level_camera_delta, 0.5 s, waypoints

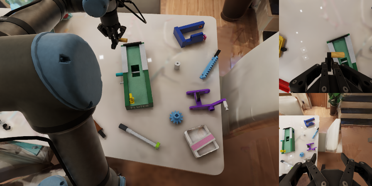R 418 347 224, 8 89 46, 99 -1 -16, 88. L -169 609 607, -1 100 -5, 97 0 -24, 14. Camera 758, -7 88 46, 100 8 0

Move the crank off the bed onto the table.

L564454450500493499486
